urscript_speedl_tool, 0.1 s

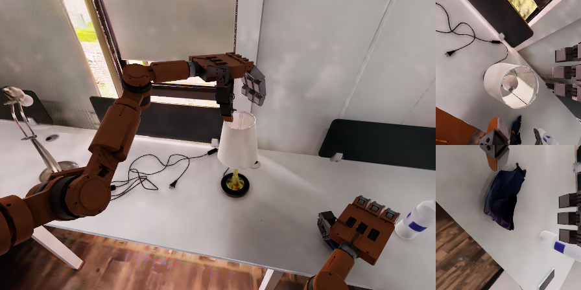R 423 696 337, 1 100 0, -99 1 17, 114, tips -129 -30 147, -226 -162 111, -203 -194 109, -175 -221 96. L 45 353 577, -10 97 -22, 23 24 94, 115, tips -132 40 142, -208 171 112, -182 200 111, -153 225 99. Base. Camera 786, 0 66 75, 100 0 0

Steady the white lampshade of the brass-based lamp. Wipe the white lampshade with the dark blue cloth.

speedl(in_tool([0.020, 0.000, 0.143, 0.01, -0.01, -0.10]), a=5) # right
rq_move(0) # right
set_thumb([0.000, 0.000, 0.000]) # right
set_index([0.000, 0.000, 0.000]) # right
set_middle([0.000, 0.000, 0.000]) # right
set_ring([0.000, 0.000, 0.000]) # right
speedl(in_tool([-0.012, 0.092, 0.143, -0.03, 0.04, -0.02]), a=5) # left
rq_move(14) # left
set_thumb([0.000, 0.000, 0.000]) # left
set_index([0.000, 0.000, 0.000]) # left
set_middle([0.000, 0.000, 0.000]) # left
set_ring([0.000, 0.000, 0.000]) # left
set_base([0.000, 0.000, 0.00])
